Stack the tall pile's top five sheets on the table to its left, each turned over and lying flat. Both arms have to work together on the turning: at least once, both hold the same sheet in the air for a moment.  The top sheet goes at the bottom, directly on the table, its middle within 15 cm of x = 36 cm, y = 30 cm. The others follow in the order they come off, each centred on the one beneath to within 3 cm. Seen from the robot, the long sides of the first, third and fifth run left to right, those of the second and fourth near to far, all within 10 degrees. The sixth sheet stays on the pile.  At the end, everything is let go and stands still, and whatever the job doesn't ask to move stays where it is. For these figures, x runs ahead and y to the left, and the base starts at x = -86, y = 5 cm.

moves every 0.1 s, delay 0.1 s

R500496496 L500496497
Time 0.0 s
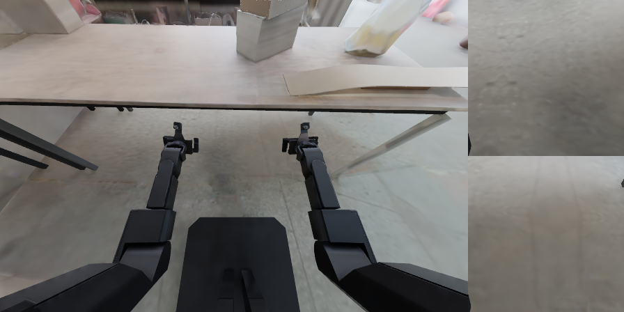C559 R576628351509554584599487497099e581605233 L442628351493553585599512501099e435605232

R501490494 L500492494
R501480484502498500500 L501483484501502500500
R502472477503497500500 L501476476502503500500
R507456471506492501500 L499463470506509499500
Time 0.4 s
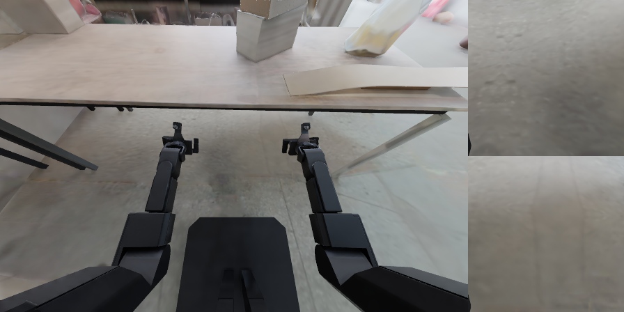C559 R574624345507555583599488500099e584604228 L443624346495553585599511499099e432605228

R511444470508487501500 L498451468509514499500
R517432474510485500500 L494441469512517500500
R515429478511483501500 L499437472513521497500
R515427484511482501500 L499435477513523497500
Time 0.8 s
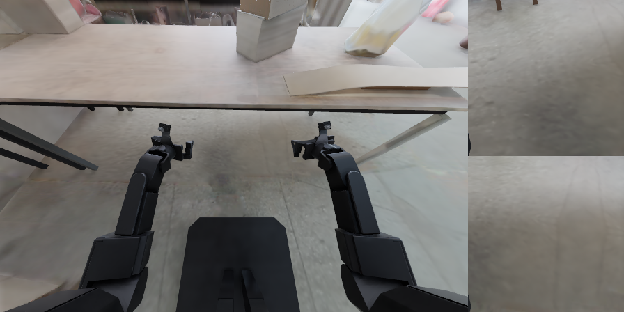C559 R575603335482546587597495522099e597598219 L446604334523541589596505473099e419600218

R516430486510482502500 L498436481512523497500
R517430492509483502500 L499436486511521496500
R516431496508484502500 L500437489510520495500
R516428503508486501500 L502436494509519495500
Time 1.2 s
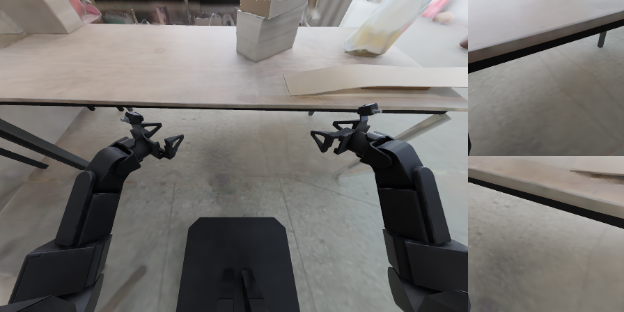C559 R578581330458537583589500545099e613588218 L447584327551526582585501447099e403591216

R517426506508487502500 L502433498508517496500
R517429508507490502500 L503436500507514497500
R519436510504493501500 L505439500506512497500
R515444509504494501500 L506449500505510498500
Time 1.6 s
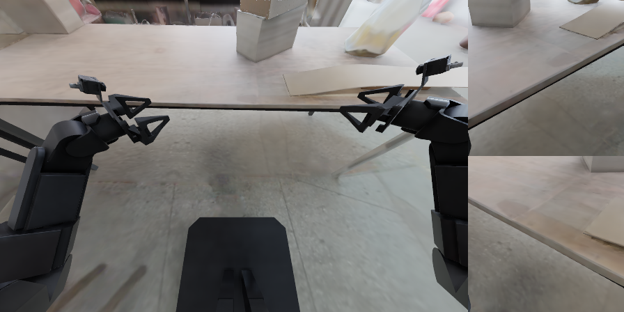C559 R582555330440528575578502562099e627575227 L448558326571513569570498429099e391581225

R513453508503496500500 L506458500504508499500
R508472506501497500500 L505473500502505499500
R506480505 L503482501502503501500
R503489503 L503491499
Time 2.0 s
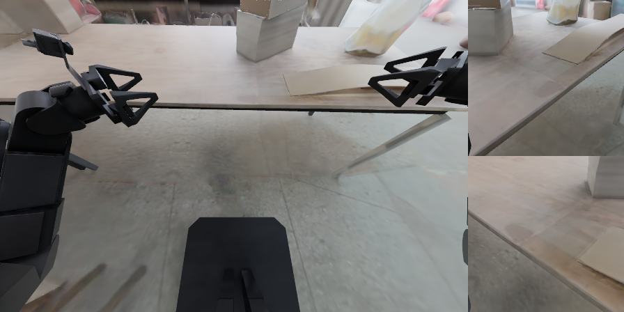C559 R585540332435526572575501567099e633566233 L450544326577508563563499423099e387575232

R502493502 L501495499
R501495501 L501497499
R502495501 L501497499
R501495501 L501497499
R501495501 L501497499
R501495501 L501497499
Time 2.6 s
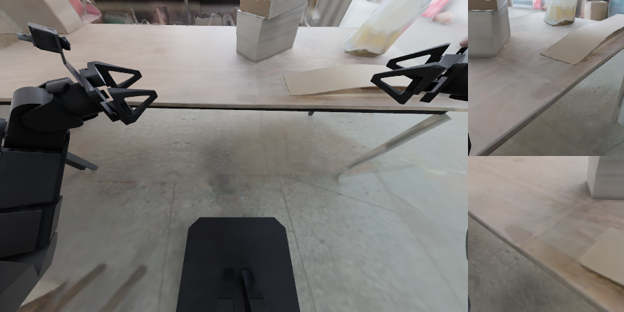C559 R586539333435526572575501567099e634565234 L450543326578509562562499422099e386574233

R501497501 L501498499
R501498501 L501499499
hold
hold
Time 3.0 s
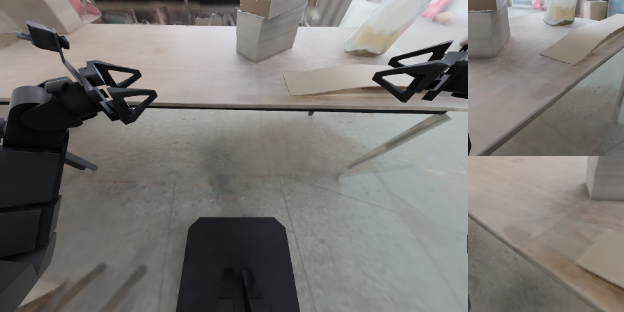C559 R586538333436526572575501567099e634564234 L450543326578509562562500422099e386574234

hold
R500492500e500493500 L500492500e500493500
R499485500e500486500 L500485500e500486500
R500481500e498481499 L500481500e501481499
R498481498e495480497 L501483499e505479496
R498475499e494475497 L499477502e506473496
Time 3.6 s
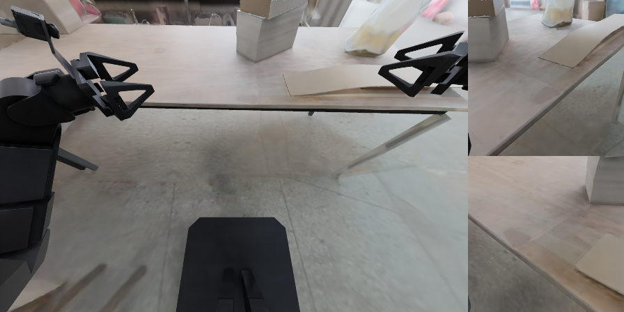C559 R586535333436526572574499567099e636561235 L451540325579509561561502421099e384571235

R499469498e496468497 L498469501e504466496
R499466498e495465497 L499466500e504462496
R499464499e495461497 L500463500e505459496
R498462499e494460497 L500462500e507458495
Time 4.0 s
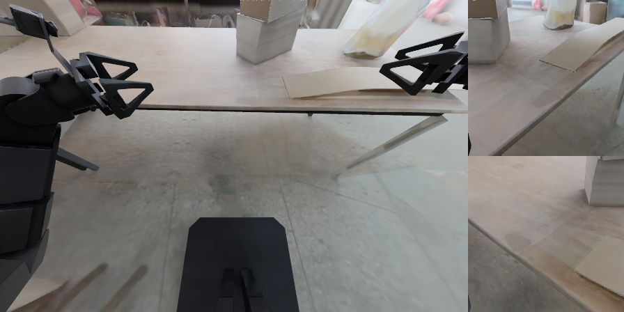C560 R587535332435525572575502567099e636562233 L451540323578509562562499422099e384572232

R497462498e492459496 L500463500e510458493
R497462498e490459495 L500464500e511457492
R496462498e488459495 L501464500e513456491
R496468498e486466494 L500471500e515462489
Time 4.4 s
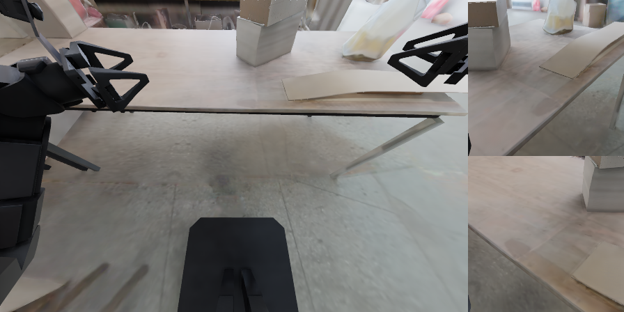C560 R589530330436526573576502565099e638558232 L452535323578509561562500421099e383568234

R495469497e485465493 L500470500e517461488
R496474497e484469493 L499475501e518466487
R496470497e484465493 L500471500e518462487
R496473498e484469493 L499474501e518465487
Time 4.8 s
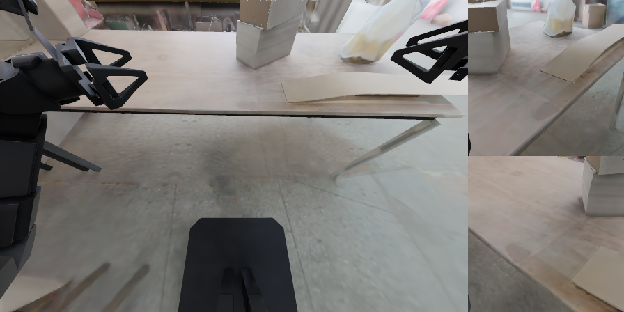C560 R587529331436526573576502565099e637557232 L450533323579509561561500421099e380567235

R496476497e484472493 L500478500e518468487
R496472497e483468493 L499474501e518464487
R496475498e484471493 L499476501e518467487
R496471498e483467493 L499473501e518463487
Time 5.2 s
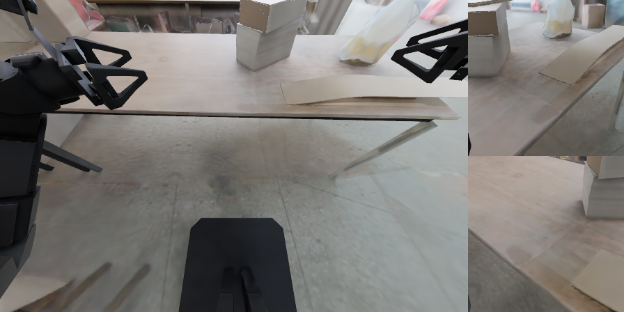C560 R587529332436526573575501566099e637557235 L450533325579509561561500421099e380567237

R496474498e483470493 L499476501e518466487
R496471498e483467493 L499472500e518462487
R496473497e483469493 L499475501e518465487
R496477497e483473493 L500478500e519469487
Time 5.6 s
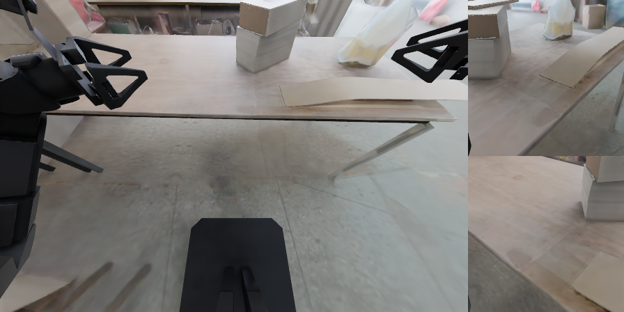C560 R587529331436525572575502566099e638557233 L451534323578509562562500421099e381567234

R497473498e483468492 L500475501e519465487
R497475498e484471493 L499477501e518467487
R497472498e483468492 L499473501e518463487
R497474498e483470492 L499476501e518467487
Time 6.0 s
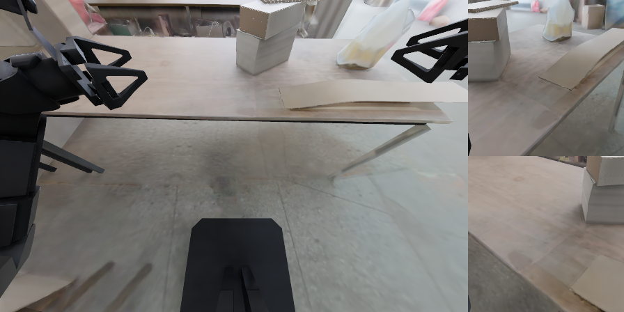C560 R584529332436526572575501566099e634557234 L447533324579509561561500421099e377567236

R497471498e483467492 L499473501e519463487
R497473498e483470492 L499475501e519466487
R497477498e483473492 L500478501e519469487
R497472498e483468492 L499474501e519465487
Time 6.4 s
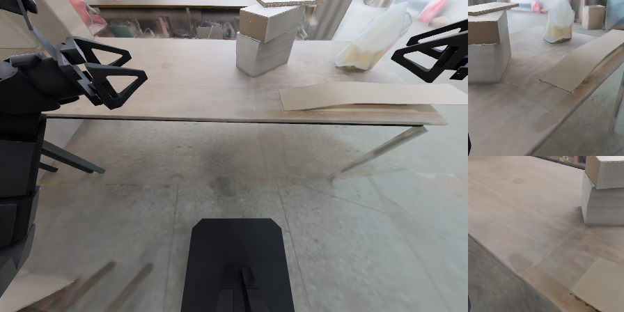C560 R587530334435526572575501567099e639558236 L451535325578509562562500422099e382568236

R497475498e484471492 L499477501e518467487
R497472498e483468493 L499473501e518464487
R497474498e483470492 L499476501e518466487
R497471498e483466492 L499472501e519463487
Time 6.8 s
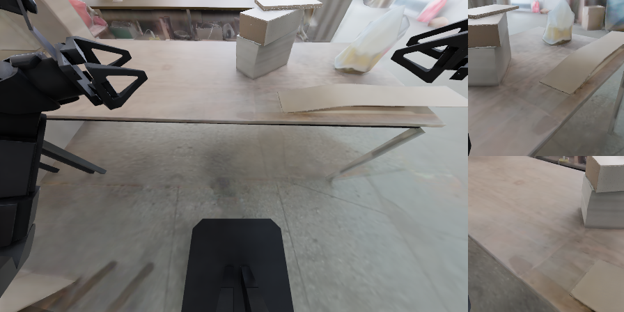C560 R589535332436526573575501566099e639562234 L452539324579509561561500421099e382573236

R497473498e483469492 L499475501e519466487
R497477498e483473493 L500478501e519469487
R497473498e483469493 L499474501e519465487
R497475498e484471492 L499477501e518467487
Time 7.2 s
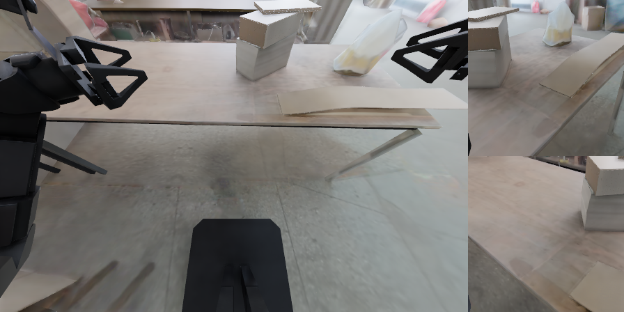C560 R591531330436526572575501566099e642559232 L455536323579509561561500421099e385569234

R497478498e483474492 L499480501e518471487
R497481498e483478493 L499483501e518474487
R497483498e484479493 L499485502e518476487
R497485498e484482493 L498487502e517477487
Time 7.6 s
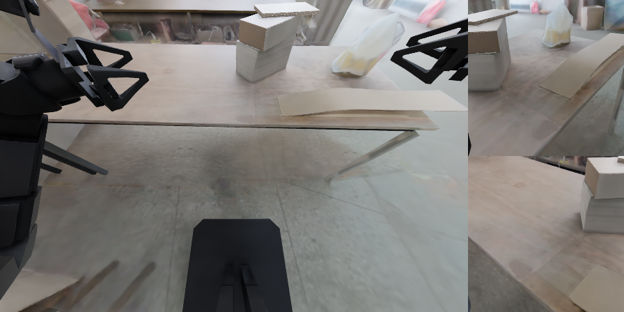C559 R586532328436526573575500566099e636560230 L450537321579509560560501420099e380570233

R498487498e485482493 L497486502e515477488
R498484499e487482494 L497486503e514477490
R499483499e489480495 L497485503e512478492
R499484499e491480495 L498484501e510478493
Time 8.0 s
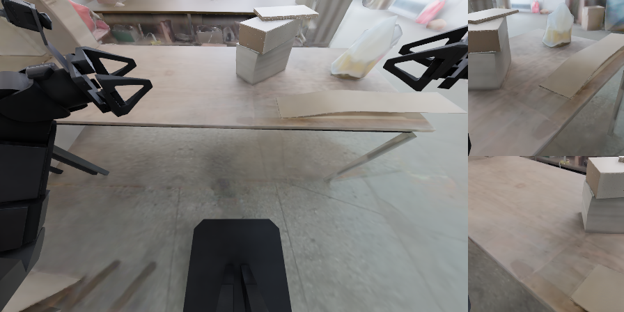C560 R584532334435525572574501567099e635560236 L449537325578509562562500422099e382570234

R499485499e492481495 L499484501e508478493
R499484500e493481497 L500484501e507479495
R500483500e495482498 L500484500e506481496
R501483500e496482498 L500484500e504481496
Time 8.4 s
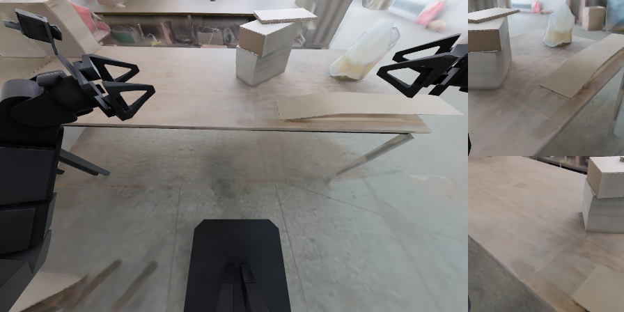C559 R586534334435526572574501567099e636561236 L452539326578509562562500421099e386570235

R501484501e498482498 L499484500e503482498
R501484501e499483499 L500484500e502483499
R501487500e499486499 L500486500e502486499
R500493500e498490499 L502492497e502490498
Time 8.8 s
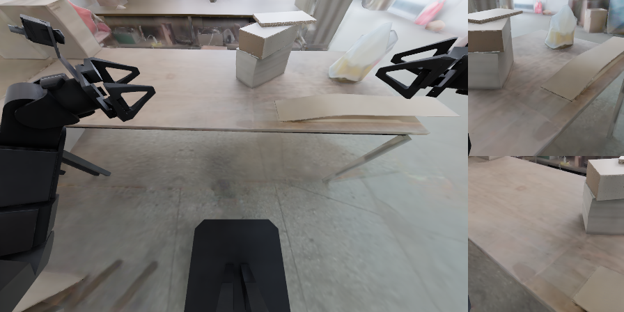C560 R586539330435525572575503566099e635566231 L450544323577509563563498422099e385576231

R499497500e496494499 L504496497e505494497
R499497500e496495499 L504497497e505495497
R499497500e496495499 L505497497e505495497
R499497500e496495499 L504497497e505495497
R499498500e496495499 L503497497e505495497
Re495496498 L502497499e505495497
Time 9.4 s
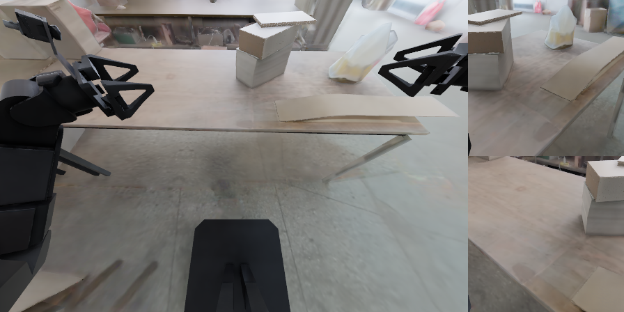C560 R586538330435525572575502566099e635565231 L450543323578509562563499422099e384575231

Re495497498 L501498499e505495496
Re495497498 Le506496496
Re495497498 Le506496496
Re495497498 Le506496496
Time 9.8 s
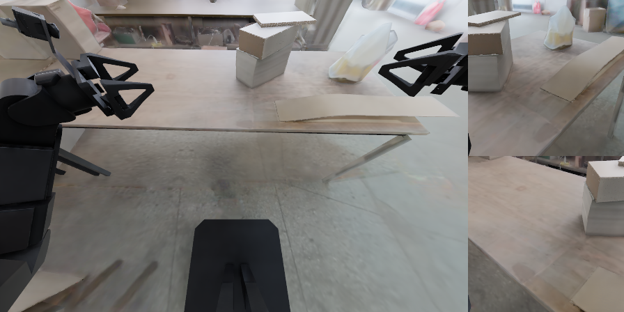C560 R586538330435525572575502567099e636565232 L451543323578509562562499422099e384575232

Re495497498 Le506496496
B505499500
B509497500
B514495500
B518494500
B519493500
B519493500
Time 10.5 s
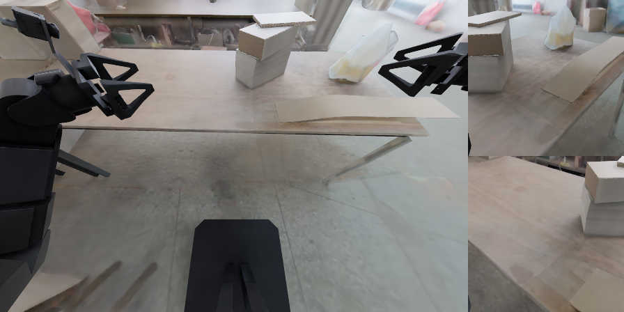C560 R586532334436525573576501565099e634560235 L451537329579509561561500421099e383569239

B519493500
B519493500
B519493500
B520493500
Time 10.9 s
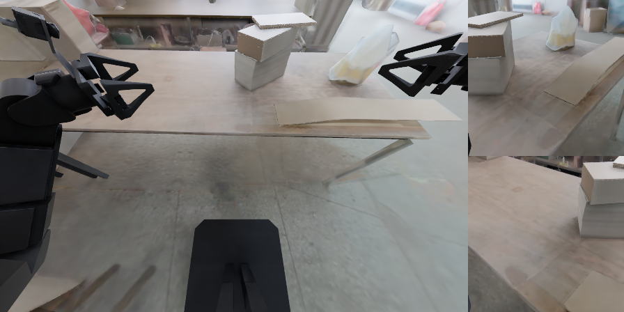C560 R586538333435525572574501567099e635566235 L450543325578509562562500422099e384575234

B520493500
B520493500
B519493500
B519493500
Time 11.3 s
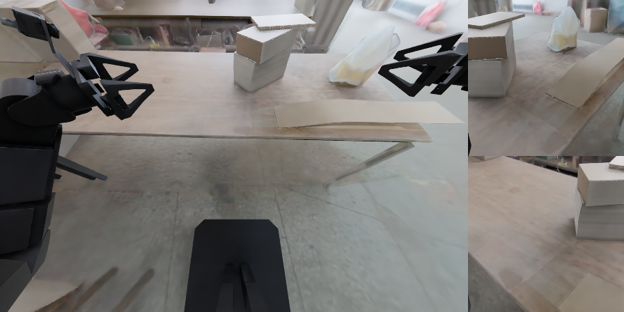C560 R587536334435525572575501567099e636563236 L451541327578509562562500422099e385573236

B519492500
B519492500
B519492500
B519493500
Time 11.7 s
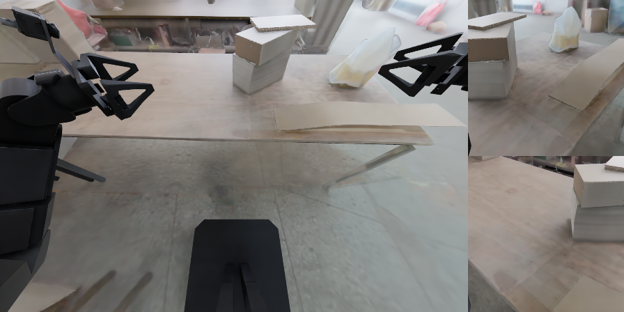C560 R590538333436525573575501566099e638566234 L455543327579509561561500421099e387575237

B519493500
B520493500
B520493500
B520493500
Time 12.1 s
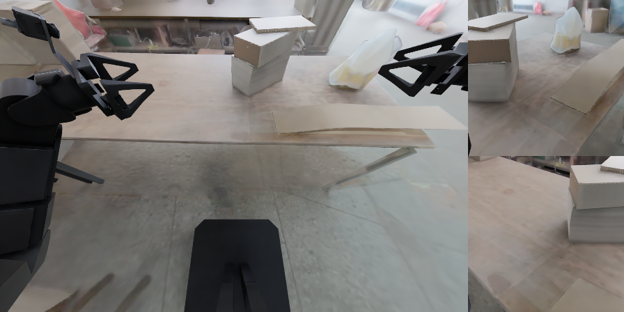C560 R586531334437525574576501564099e633559234 L450536330580509560560500420099e382568241

B520493500
B519493500
B519493500
B519493500
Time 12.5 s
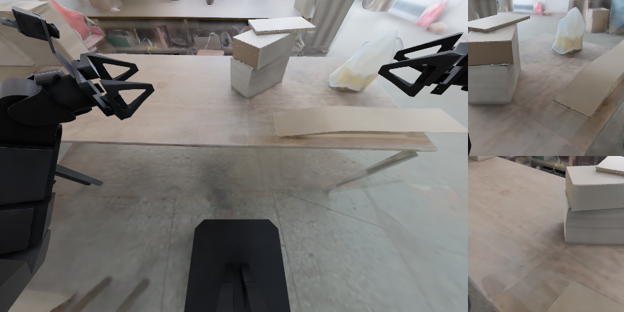C560 R587536331435525572574501567099e636563233 L451540324578509562562500422099e385573232

B519493500
B519493500
B519493500
B519493500
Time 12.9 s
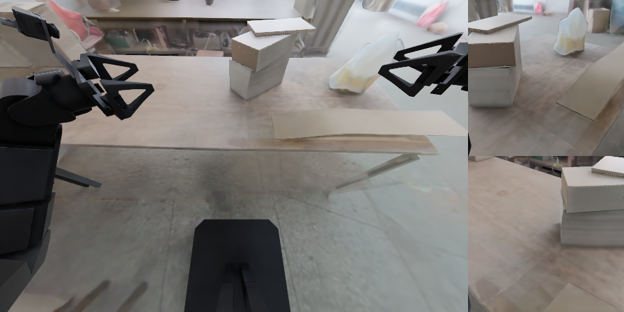C560 R586535333435525572574501567099e635563234 L450540325578509562562500422099e384572234

B519493500
B519493500
B520493500
B520492500
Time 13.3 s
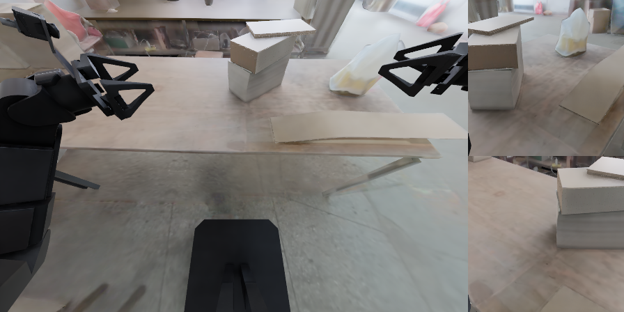C560 R585536337435525572574501567099e635563239 L450541330578509562562500422099e384573239

B520492500
B519492500
B519493500
B519493500
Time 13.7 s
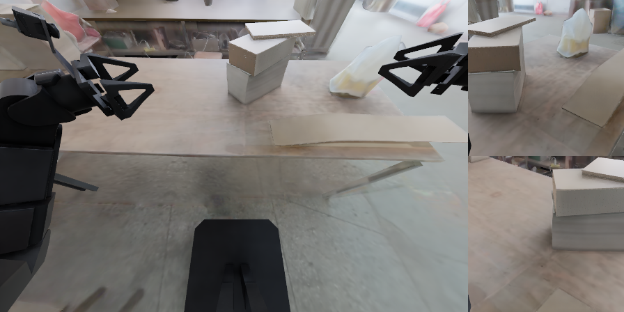C561 R591533331436525572575501566099e639560232 L455538325579509561561500421099e388570235

B519493500
B519493500
B519493500
B520493500
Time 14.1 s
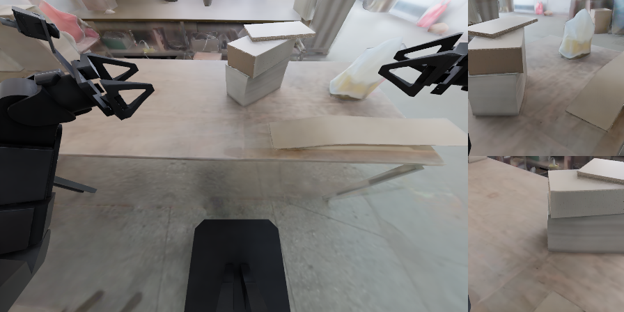C560 R586536331436525572575501566099e634563232 L450541324579509561562500421099e383573234

B520493500
B520493500
B520493500
B519493500
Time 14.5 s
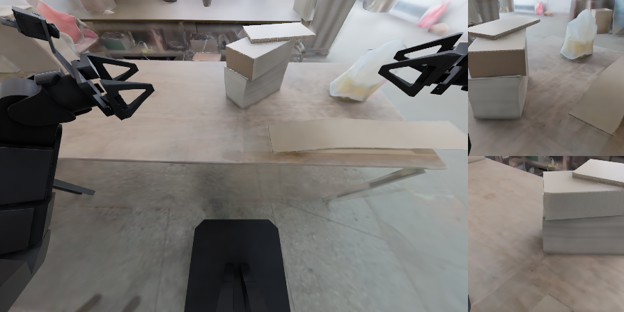C560 R587534331437525573576501565099e635562232 L452539327579509560560500420099e383571237

B519493500
B519493500
B519493500
B519493500
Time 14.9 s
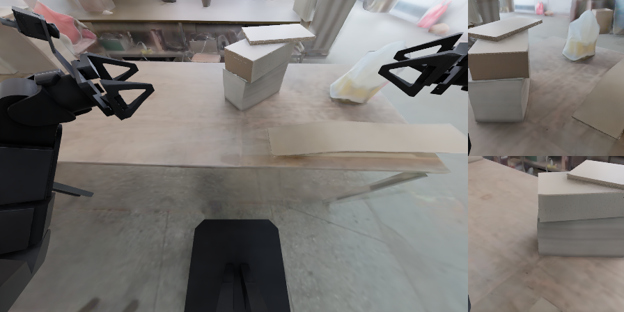C559 R587535332436525572575501566099e636563234 L452540326578509561562500421099e385572235

B519492500
B519492500
B519492500
B520493500
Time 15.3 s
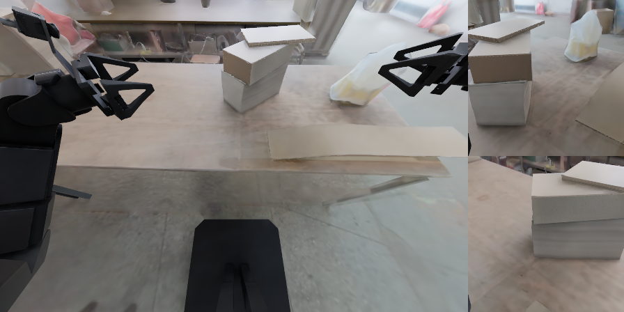C560 R589538334436525572575501566099e637565236 L453543328578509561562500421099e386575237

B520493500
B520493500
B519493500
B519493500
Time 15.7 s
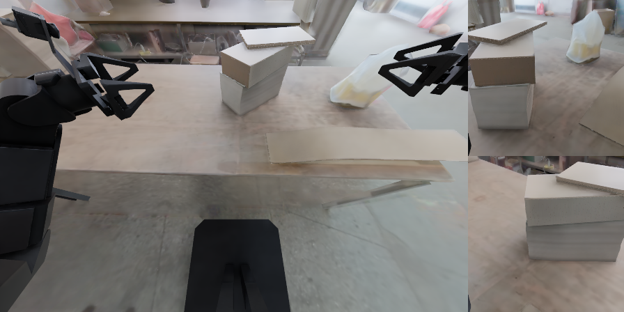C560 R587536333436525572575501566099e636564235 L452541327578509562562500421099e385573236

B519493500
B519493500
B519493500
B519493500
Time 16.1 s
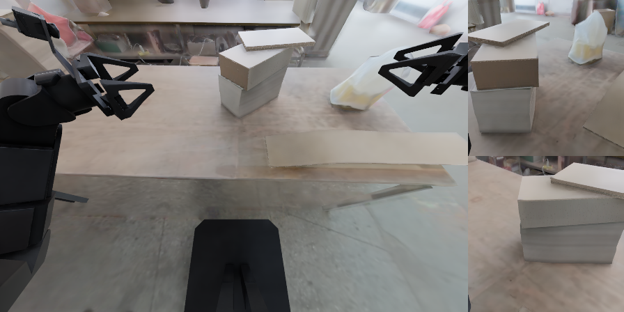C560 R587535334436525573575501566099e635563235 L451540328579509561561500421099e384572238

B519493500
B520493500
B520493501
B520493500
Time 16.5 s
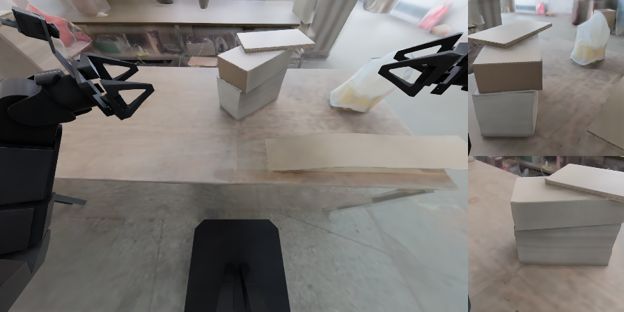C559 R587535334435525572575501566099e636563236 L451540327578509562562500422099e385572237

B519493500
B519493500
B519493500
B519493500
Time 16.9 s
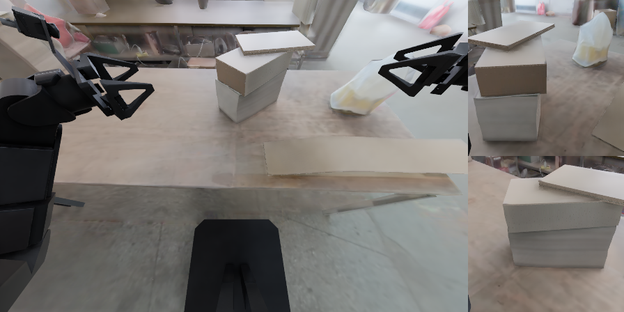C560 R585536331436525572575501566099e633563233 L449541325578509561562500421099e382573234

B519492500
B519492500
B519492500
B520493500
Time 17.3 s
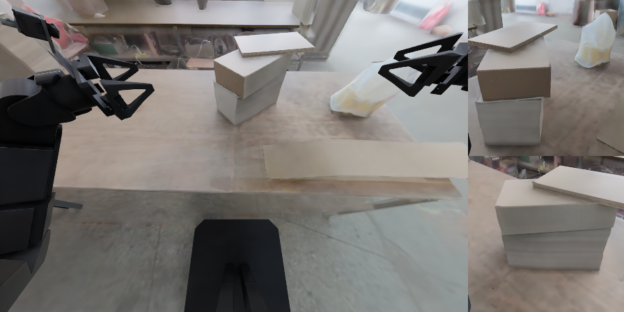C560 R587536333435525572574501567099e636564235 L451541325578509562563500422099e385573234

B520493500
B520493500
B519493500
B519493500
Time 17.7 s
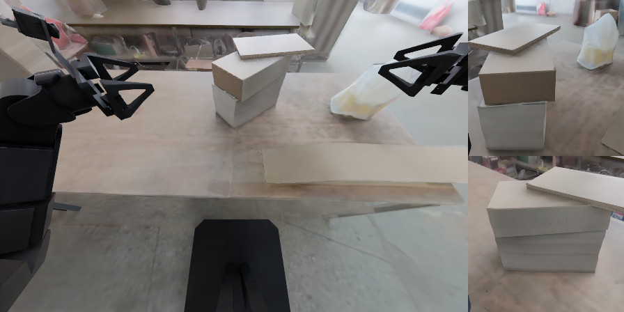C560 R587536333435525572575501566099e636563235 L451541326578509562562500422099e385573235

B519493500
B519493500
B519493500
B519493500
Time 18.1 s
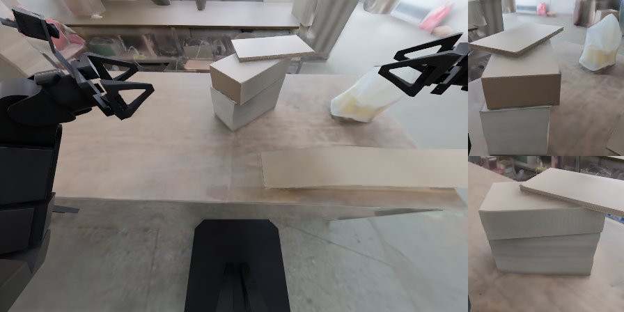C560 R584535331435525572575501566099e633562233 L448540324578509562562500421099e382572233

B520493500
B520493500
B520493500
B520493500
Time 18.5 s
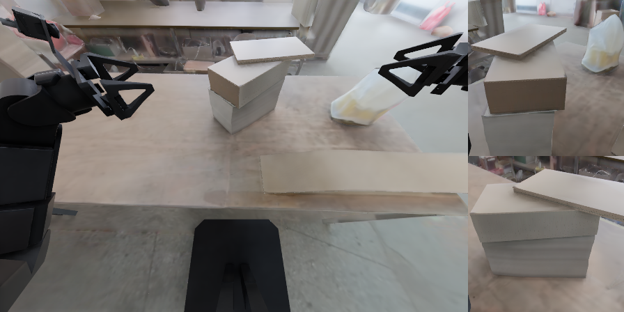C560 R585535333435525572575501566099e634563235 L450540326578509562562500422099e383572235

B519493500
B519493500
B519492500
B519492500
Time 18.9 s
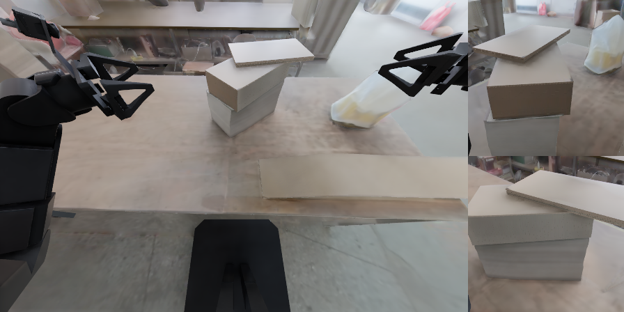C559 R584536329435525572574501567099e633564231 L448541321578509562562500422099e382573230

B519492500
B519493500
B519493500
B519493500
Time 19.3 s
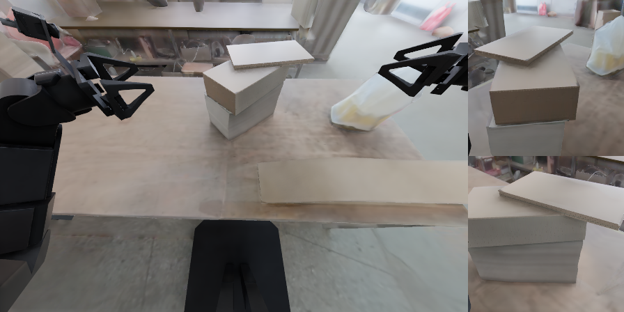C560 R586538336435525572574501567099e636565238 L451543328578509562563500422099e385575236

B519493500
B520493500
B520493500
B520493500
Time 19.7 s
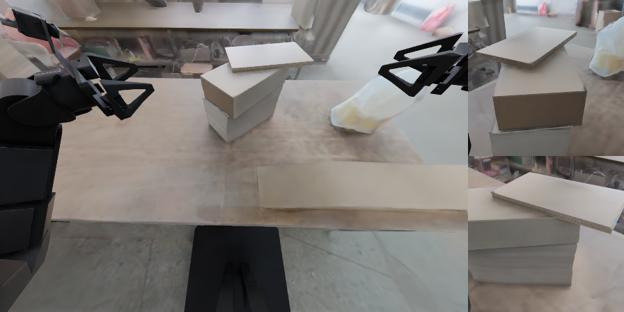C560 R589533332436525573575501566099e637560233 L453538326579509561561500421099e386570236

B519493500
B519493500
B519493500
B519493501
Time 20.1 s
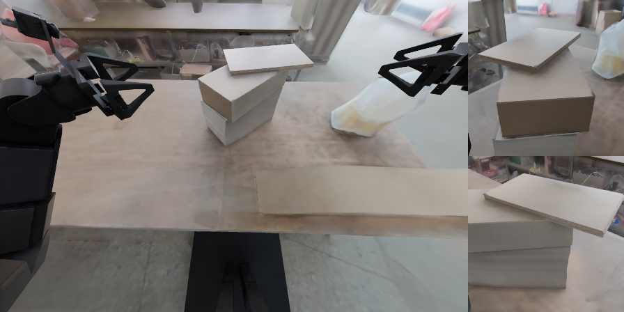C560 R588530333436525573575501566099e636558234 L452535327579509561561500421099e385567237

B519493500
B520493500
B520493500
B520493500
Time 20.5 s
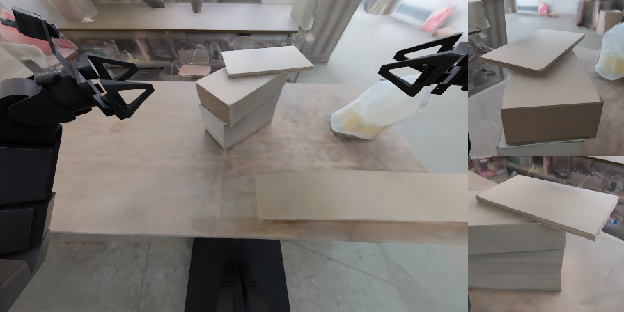C561 R582533335435525572575501567099e632560236 L447538327578509562562500422099e381570236

B519492500
B519492500
B519492500
B519493500
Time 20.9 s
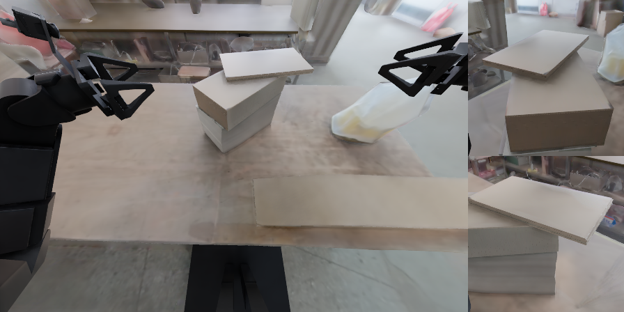C560 R587535334435525571574501567099e637562236 L451540325578509562563500422099e386572234

B519493500
B515495500
B510496500
B506498500
